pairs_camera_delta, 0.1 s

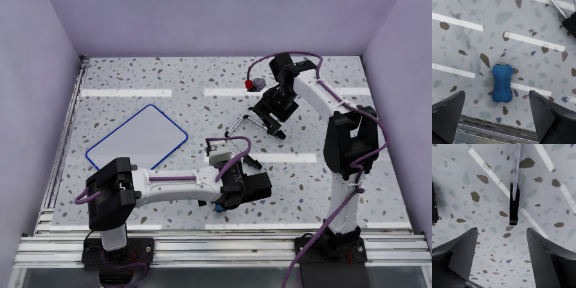R 195 -62 1040, -22 40 89, 63 -64 44, 65. L 7 127 924, -17 -15 97, 96 -23 13, 82. Camera 969, 0 -49 -87

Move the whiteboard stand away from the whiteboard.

R: position x=+7 y=-14 z=+0 rotation rx=+3.6 ry=+0.8 rz=-1.5 grip=-1 | L: position x=+2 y=+6 z=+2 rotation rx=+0.5 ry=-1.4 rz=-0.4 grip=+1
